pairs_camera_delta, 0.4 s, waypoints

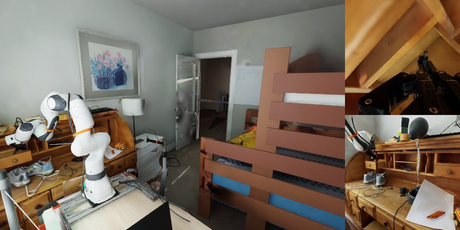R -1230 272 1319, -66 55 51, 75 51 42, 10. Camera 971, 0 -98 -21

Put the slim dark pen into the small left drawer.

position x=-2 y=+1 z=-2 rotation rx=+0.4 ry=-1.0 rz=-0.2 grip=+14
